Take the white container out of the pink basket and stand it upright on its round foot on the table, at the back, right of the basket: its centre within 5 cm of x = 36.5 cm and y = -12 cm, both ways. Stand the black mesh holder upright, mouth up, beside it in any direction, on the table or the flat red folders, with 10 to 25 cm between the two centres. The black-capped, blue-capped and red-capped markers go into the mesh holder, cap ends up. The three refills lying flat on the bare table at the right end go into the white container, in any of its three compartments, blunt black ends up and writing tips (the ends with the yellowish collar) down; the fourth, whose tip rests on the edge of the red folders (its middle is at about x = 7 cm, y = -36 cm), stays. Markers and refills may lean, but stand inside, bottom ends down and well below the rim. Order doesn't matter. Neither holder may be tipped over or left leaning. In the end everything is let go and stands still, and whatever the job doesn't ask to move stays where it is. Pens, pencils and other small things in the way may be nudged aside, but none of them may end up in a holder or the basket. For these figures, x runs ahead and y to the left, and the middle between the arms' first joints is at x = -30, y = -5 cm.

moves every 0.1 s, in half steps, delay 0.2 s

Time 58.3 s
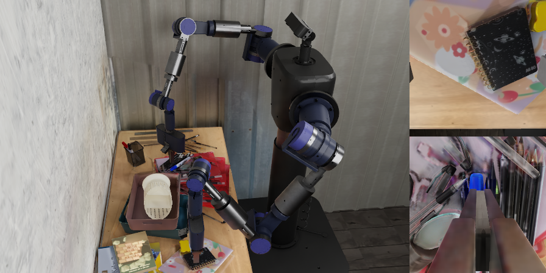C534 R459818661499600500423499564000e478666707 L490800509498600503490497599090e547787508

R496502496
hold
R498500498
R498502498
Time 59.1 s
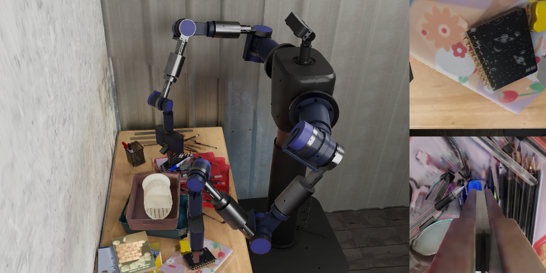C534 R457818659500600500423499564000e478667706 L490800509498600503490497599090e547787508

R498504498
R498502498
R496502496
R496502496
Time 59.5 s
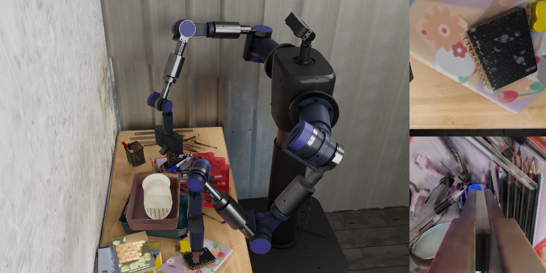C534 R457819659500600500423499564000e478668706 L490800509498600503490497599090e547787508

R498502496
R496502496
R496502496
R496502496
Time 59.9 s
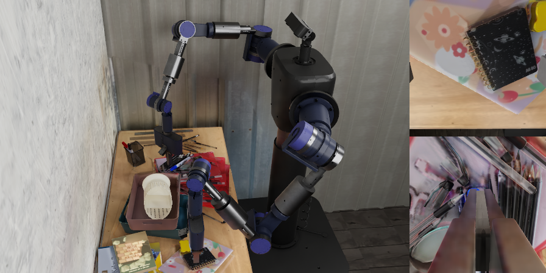C534 R456819658499600500423499564000e478669706 L490800509498600503490497599090e547787508

R498502496
R498504498
R498504498
R498504496
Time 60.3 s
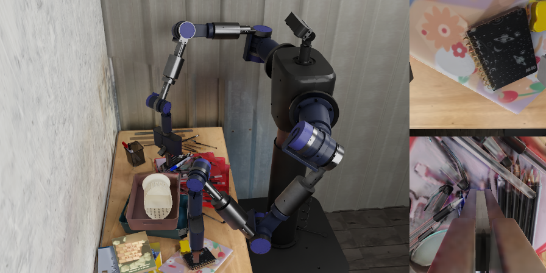C534 R456819658499600500423499564000e477670705 L490800509498600503490497599090e547787508

R498502496
R496502496
R496504496
R498504498
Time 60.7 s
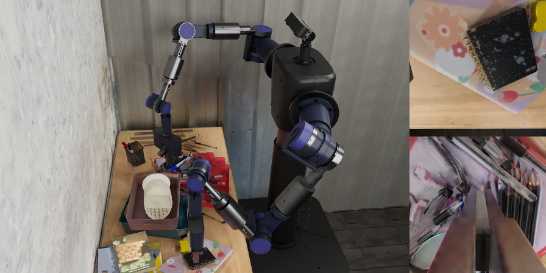C534 R455820657500600500423499564000e477671705 L490800509498600503490497599090e547787508

R498502498
R498502496
R496504496
R496504496
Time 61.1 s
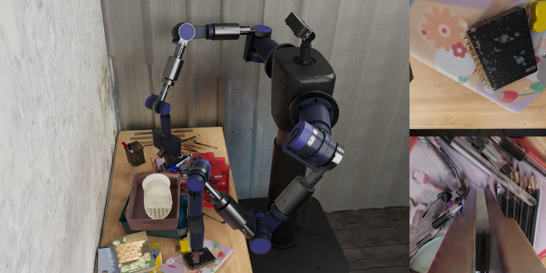C534 R454821657499600500423499564000e477671705 L490800509498600503490497599090e547787508

R498504496
R498504496
R498504498
R500504498
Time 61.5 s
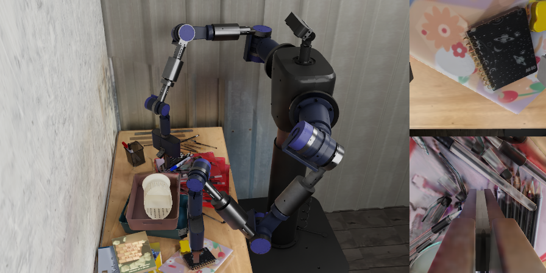C534 R454821656499600500423499564000e477672704 L490800509498600503490497599090e547787508

R500504498
R498504498
R498504498
R498504498
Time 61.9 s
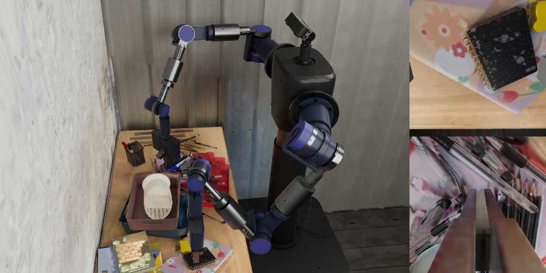C534 R454822656500600500423499564000e477673704 L490800509498600503490497599090e547787508

R498506496
R498506496
R500504498
R500504498
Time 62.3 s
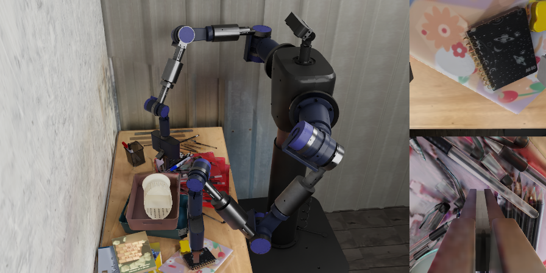C534 R453823655499600500423499564000e477674704 L490800509498600503490497599090e547787508

R500504498
R500506498
R500506500
R500506500
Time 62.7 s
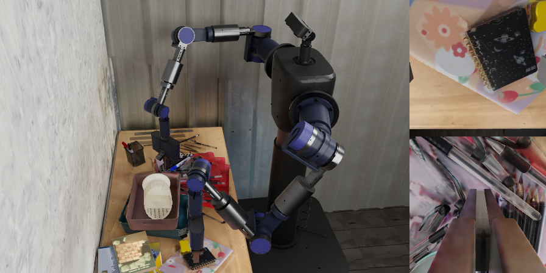C534 R453824655500600500423499564000e477675704 L490800509498600503490497599090e547787508

R500504498
R500504498
R500504498
R500506500
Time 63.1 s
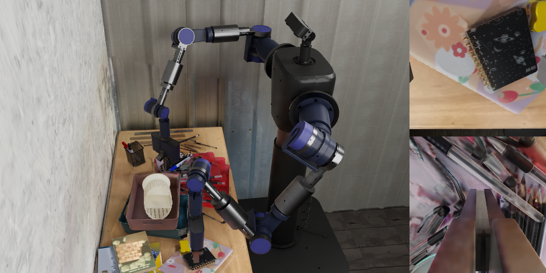C534 R453825655500600500423500564000e476676703 L490800509498600503490497599090e547787508

R500506500
R500506498
hold
R500502500
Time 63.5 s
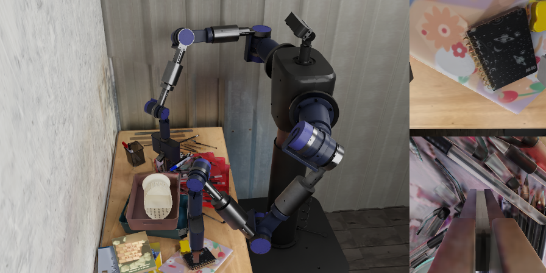C534 R454826655500600500423500564000e476677703 L490800509498600503490497599090e547787508

R498504500
R500506498
R500506498
R500504500
R500506500
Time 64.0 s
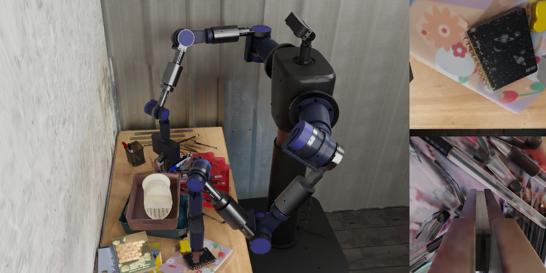C534 R454827655500600500423500564000e476677703 L490800509498600503490497599090e547787508

hold
R500500500
hold
R500500500
R500498500
hold
R502500500500500500514
R504498498500500500509
R504498498
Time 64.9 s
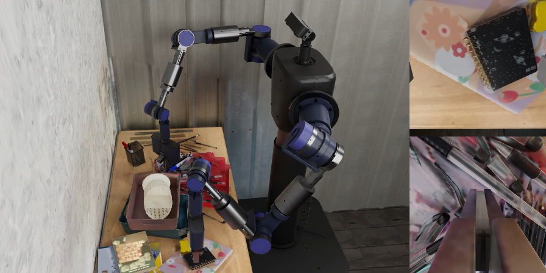C534 R453827655500600500423500564004e476678703 L490800509498600503490497599090e547787508

hold
R504500500500500500506
R506500501500500500506
R506500501
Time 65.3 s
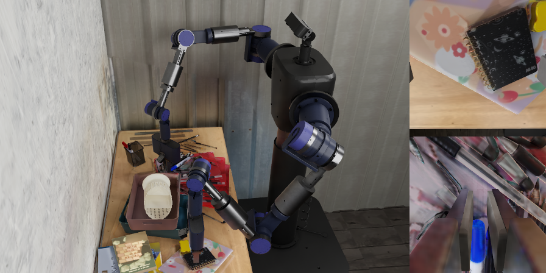C534 R454827655500600500423500564011e476678703 L490800509498600503490497599090e547787508

R504500500
hold
hold
hold
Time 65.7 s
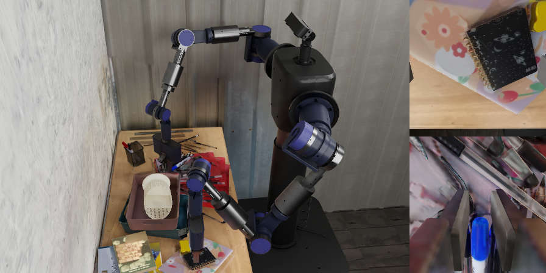C534 R455827655500600500423500564015e477677702 L490800509498600503490497599090e547787508

hold
R498498502500500500492
R493498505500500500492
R491500507500500500492
R491500507500500500495
R496504504
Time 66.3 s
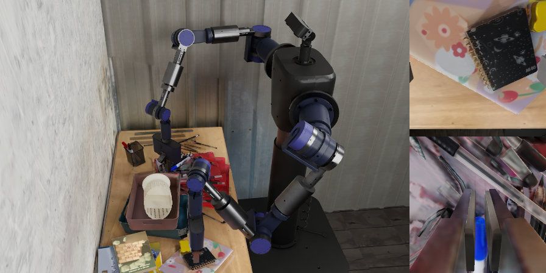C534 R455827655500600500423500564003e476677703 L490800509498600503490497599090e547787508

R500508502
R504506498500500500509
R507502495500500500509
R509502495500500500513
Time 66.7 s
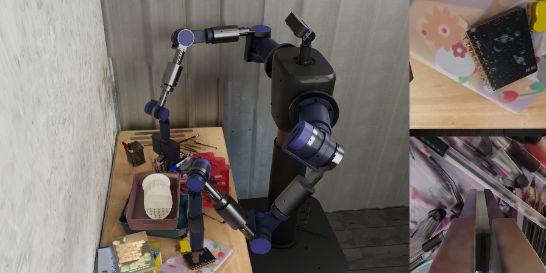C534 R454827656500600500423500564002e476677703 L490800509498600503490497599090e547787508

R508502497500500500509
R508502501
R507500507
R505500507
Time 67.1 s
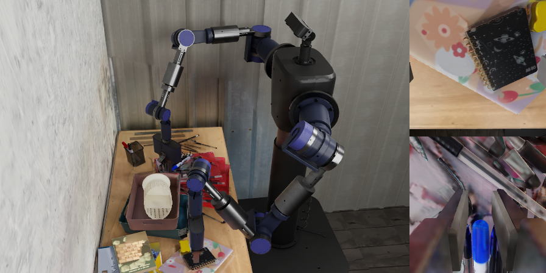C534 R455827654500600500423500564017e477677702 L490800509498600503490497599090e547787508

R506502505
R505502507
R507500509
R507502507
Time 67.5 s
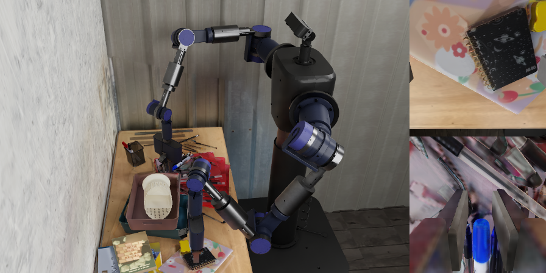C534 R456827655499600499423500564017e477677702 L490800509498600503490497599090e547787508

R503502506
R505500507
R505500507
R505502507
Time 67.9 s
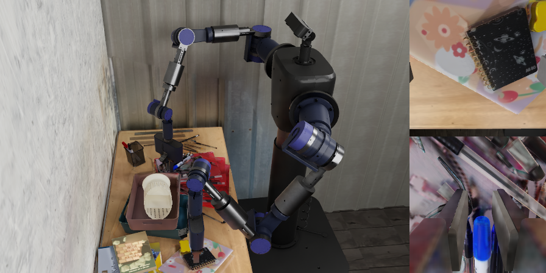C534 R456827655499600499423500564017e477676703 L490800509498600503490497599090e547787508

R503502506
R503500506
R505500507
R505502507
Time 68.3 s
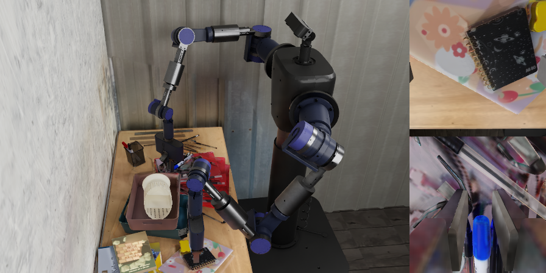C534 R457827656499600499423500564017e477675703 L490800509498600503490497599090e547787508

R504502504
R504502504
R504500504
R503500506
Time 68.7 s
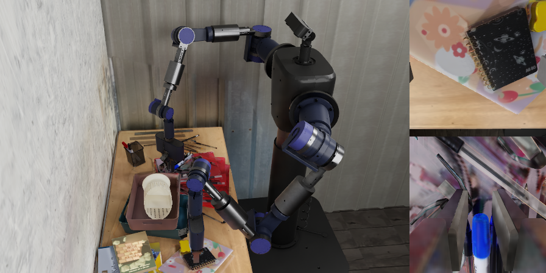C534 R458827657499600499423500564017e477675703 L490800509498600503490497599090e547787508

R503502506
R503502506
R505502507
R504502504
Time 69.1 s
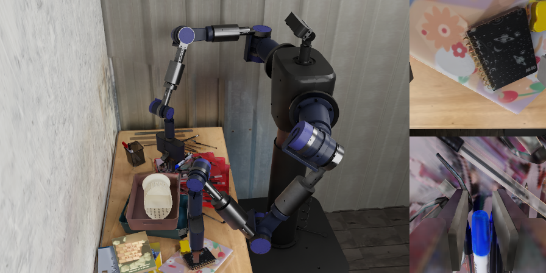C534 R458827658499600499423500564017e477675704 L490800509498600503490497599090e547787508

R502500504
hold
R502502502
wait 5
R498500496
R493498489
R492498485500500500511
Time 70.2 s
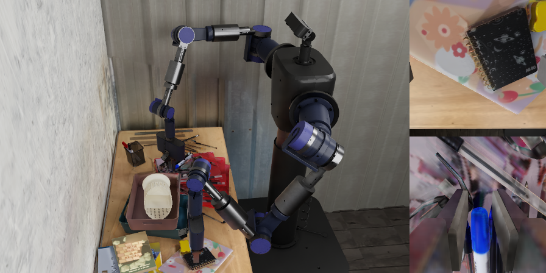C534 R459827658499600499423500564017e477675704 L490800509498600503490497599090e547787508

R494500483500500500511
R492500481500500500510
R492500481500500500506
R494500483500498500506
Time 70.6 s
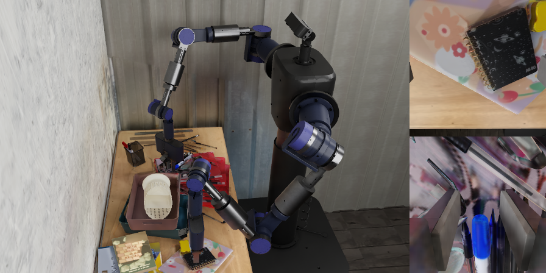C534 R457827656500600500424500564030e477676703 L490800509498600503490497599090e547787508

R494500485500498500505
R497488492
R500476500
R505482511500500500477
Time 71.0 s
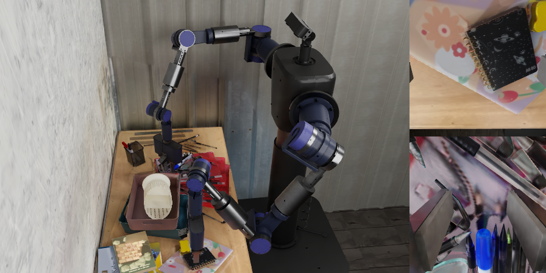C534 R456827653500600501423499564038e477677701 L490800509498600503490497599090e547787508

R508494515500500500477
R508498517500500500492
R508498515
R507498513
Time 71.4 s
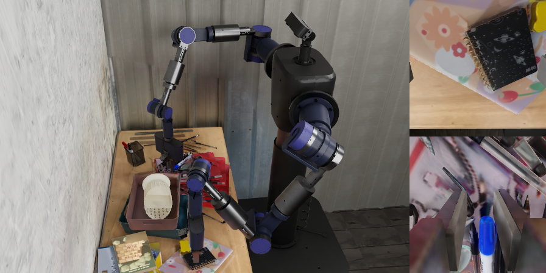C534 R458824655500600500423500564018e478674702 L490800509498600503490497599090e547787508

R505498513
R505498513
R503498506
R504500504
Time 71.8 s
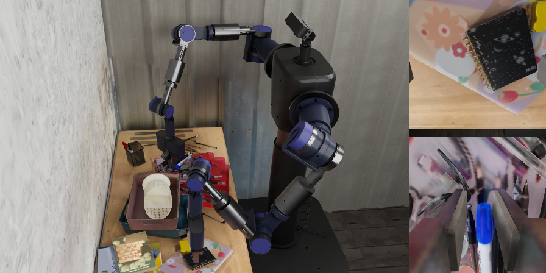C534 R459824657500600500423500564018e477672703 L490800509498600503490497599090e547787508

R503502506
R503500508
R503500508
R503500506
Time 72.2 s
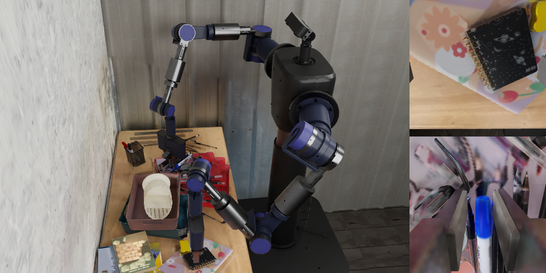C534 R460824659500600500423500564018e477672704 L490800509498600503490497599090e547787508

R504502504
R504500504
R504500504
R502500504
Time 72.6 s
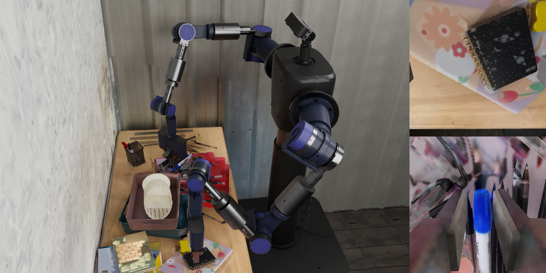C534 R461824660500600500423500564018e477671705 L490800509498600503490497599090e547787508

R502500504
R502500504
R502500504
R502500504
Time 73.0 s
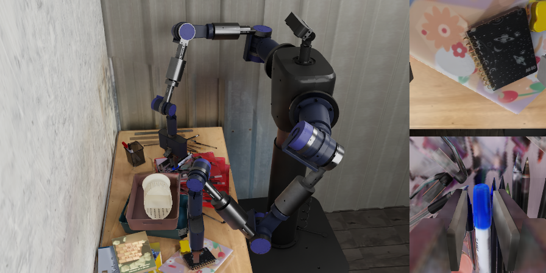C534 R462824661500600500423500564018e477671705 L490800509498600503490497599090e547787508

R504502504
R504502504
R502500504
R502500504
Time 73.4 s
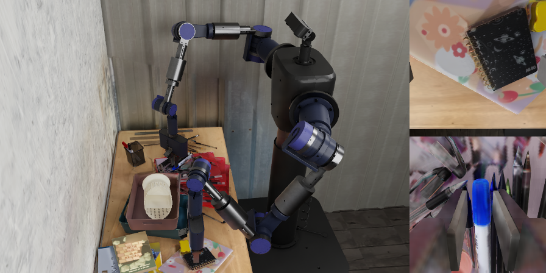C534 R462825662500600500423500564018e477671705 L490800509498600503490497599090e547787508

hold
hold
hold
hold
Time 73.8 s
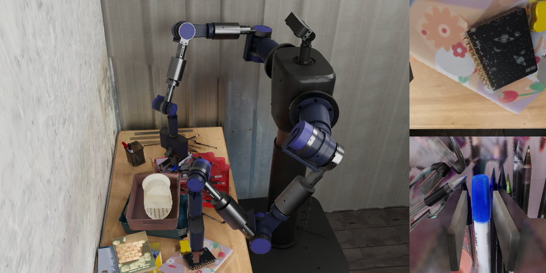C534 R462825662500600500423500564018e477671705 L490800509498600503490497599090e547787508

hold
R498506500
R498510498
R500512498
R500510498
R500506498500500500492
R500502498500500500492
R500500500500500500494
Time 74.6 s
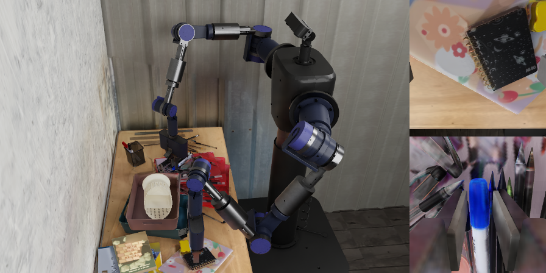C534 R462827662500600500423500564017e477672705 L490800509498600503490497599090e547787508

R500500500500500500494
R500500500500500500494
R496500496
R491500489
R487502487
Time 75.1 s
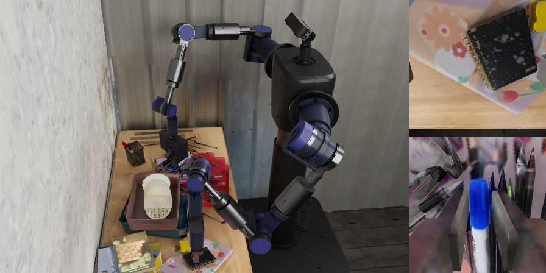C534 R462827662500600500423500564016e477672705 L490800509498600503490497599090e547787508

R489502489
R491500491
R491500491
R491502491
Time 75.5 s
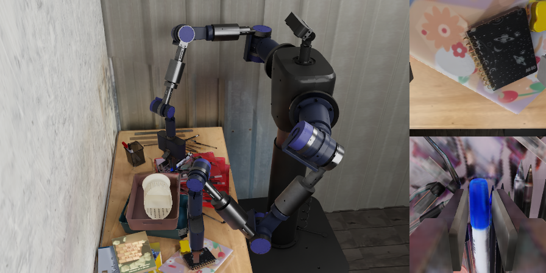C534 R460826660500600501423500564016e477673704 L490800509498600503490497599090e547787508

R493502491
R493500491
R495500493
R496502496
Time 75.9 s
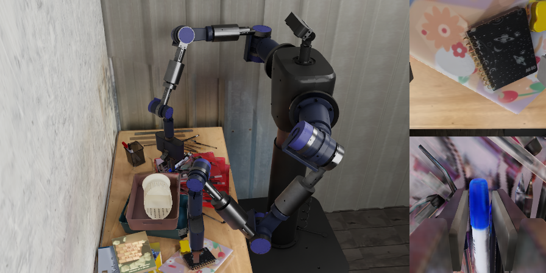C534 R458826659500600501423500564016e477675704 L490800509498600503490497599090e547787508

R494502495
R495500493
R495500493
R496502496
